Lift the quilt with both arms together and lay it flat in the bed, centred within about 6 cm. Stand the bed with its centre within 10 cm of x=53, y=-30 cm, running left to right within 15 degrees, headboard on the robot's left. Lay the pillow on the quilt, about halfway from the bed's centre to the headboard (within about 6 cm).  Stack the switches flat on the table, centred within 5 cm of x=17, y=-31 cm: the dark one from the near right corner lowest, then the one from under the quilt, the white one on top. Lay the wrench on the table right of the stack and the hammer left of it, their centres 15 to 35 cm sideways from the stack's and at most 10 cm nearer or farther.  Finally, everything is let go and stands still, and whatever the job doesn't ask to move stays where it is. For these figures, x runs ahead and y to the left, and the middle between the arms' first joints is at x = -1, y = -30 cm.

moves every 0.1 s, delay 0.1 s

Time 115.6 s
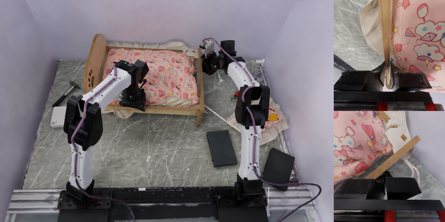C559 R549720441443560556569497573000 L479716378497600502504498600013

R485490507502493510500 L521505498495500494490
R485491506501493510500 L521506498495500495490
R485491502501494509500 L519506496495501495490
R486492499500494509500 L517506494496502495490
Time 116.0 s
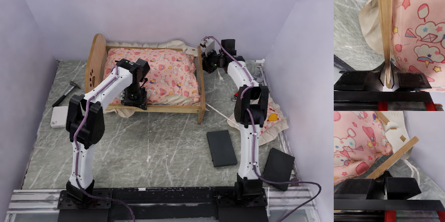C559 R549719444442557558568496573000 L481716380499600502501498600013

R486492497500494508500 L516506493496502496490
R486492497500494508500 L516506493496502496490
R486492497500493508500 L516506493496502496490
R486492497500493508500 L516506493496502496490
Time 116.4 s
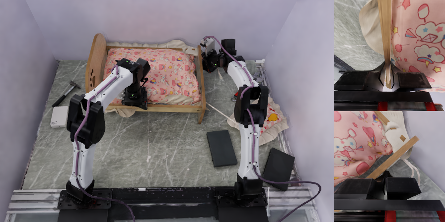C559 R549719444441557558568497573000 L481716380499600502501499600013

R486492497500494507500 L515505493496502496490
R487492496500494506500 L514505493496502496490
R487493495500494505500 L513505493496503496490
R487493495500495505500 L512505492496503496490
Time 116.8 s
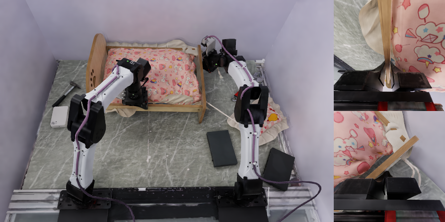C559 R549719445439555557568499573000 L482716380499600501500499600013

R487494495500495504500 L511505492496503497490
R487495495500495503500 L510505492497503497490
R488495496500496503500 L510505492497503497490
R488495496500496503500 L510505492497503497490
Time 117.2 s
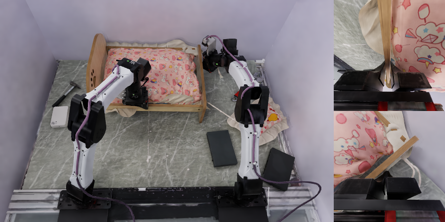C559 R549718445438554557567500574000 L482716381500600501500499600013

R488496496500496502500 L510505492497503497490
R489496496500496502500 L510505492497503497490
R489496496500497502500 L510505492497503497490
R489496496500497502500 L510505492497503497490
R490497496500497502500 L510505492497503497490
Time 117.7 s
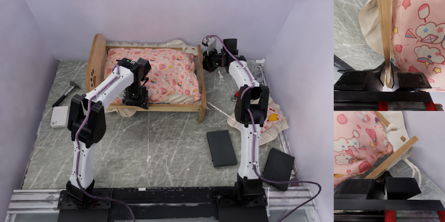C559 R549718445438554557567500574000 L482716381500600501500499600013

R490497496500497502500 L510505492497503497490
R490497496500497502500 L510505492497503497490
R489497496500497502500 L510505492497503497490
R489497496500497502500 L510505492497503497490
R490497496500497502500 L510505492497503497490
R490497496500497502500 L510505492497503497490
R490497496500497502500 L510505492497503497490
R504485491500497502500 L508505494497505497520
R519474487500497502500 L507504495497507497520
R529467479499501504514 L507504495496507497518
R539460474498508505507 L487511488494506506500
R545458468497520508509 L472500484497508509500
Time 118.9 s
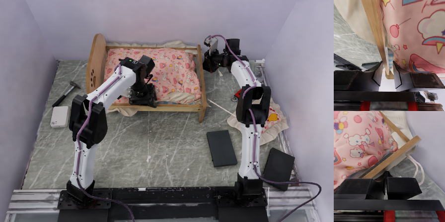C559 R550716441432551552563506577005 L492712383514599506503494600031

R548459469497530511500 L467482483503511509500
R553465474497539512511 L458473479506516510500
R557471480497544512509 L449465474509520512500
R562475485496548512513 L434473466508523518500
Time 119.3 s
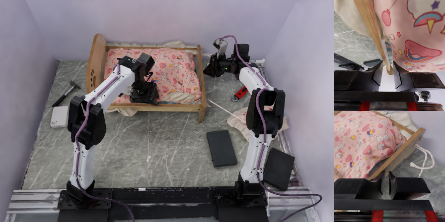C559 R551706426430544556569524568014 L494706383520597511511486598031

R565478487495552511508 L423490459505525523500
R569479488495554511512 L415506458502525528500
R572479487495556511508 L412513458502526530500
R574481486494557511512 L413512458503526531500
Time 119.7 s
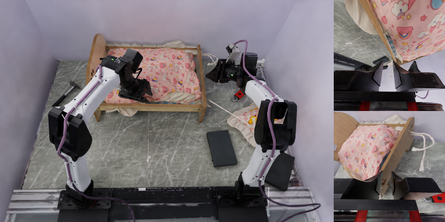C559 R555700415440539569579544543029 L485694377522595522531472591031

R575483484493557511507 L414509457503527531500
R576487481492558512512 L415506457504527531505
R576492477491558512508 L415506458503527531505
R577499473490558512513 L415510458502527531505
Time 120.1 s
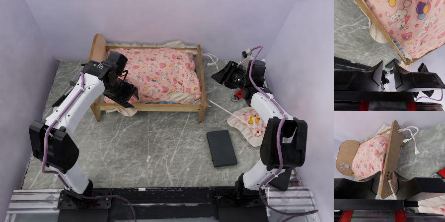C559 R561693406458538582578561512043 L471690370517594530554466577034

R577504469489558512508 L415512458502526531500
R578513464487558513511 L416516460501526531500
R578520459486558513506 L417518461501526531500
R579527455485558513510 L419520464499527530500
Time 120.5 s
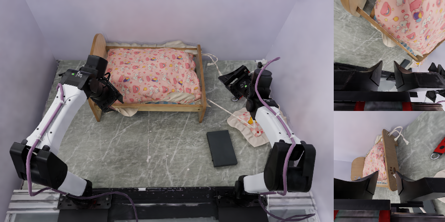C559 R567688396478539589564575483056 L456687365513590541574464557037

R578531451484558513506 L420523466497528529500
R578535448483558512510 L423525468495529528500
R577538445483558512506 L427528468494530526500
R576541442482558511510 L430530469493531524500
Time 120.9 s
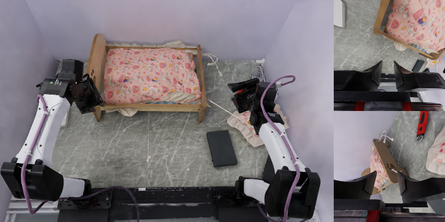C559 R575690383497548588537582456067 L439686363509587549589471536037

R575543438481557511506 L432530469493531523500
R575544436480556511510 L435530470492532522500
R574545433480556511507 L438531470492532521500
R569550436479554510510 L441532471492533520500
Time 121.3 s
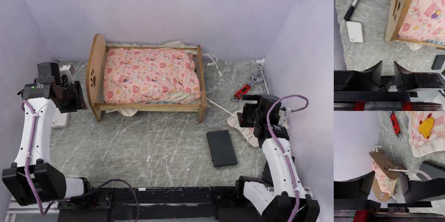C559 R583695369514559579500580440079 L422688362509585552598483511037

R563555438479552509506 L443535472491532519500
R556565449481542502500 L447540480490532517500
R552572457484533496500 L452544487489531516500
R547577468486525490500 L457547500488526513500
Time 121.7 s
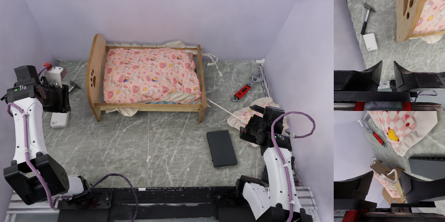C559 R589705358521573565466568435086 L407691363511583555599497485037

R545573479491520487500 L461546510489520510500
R543549488495518484500 L463544523491515509500
R544528491497517483500 L464543531492512508500
R544509492498517483500 L465544535492510508500
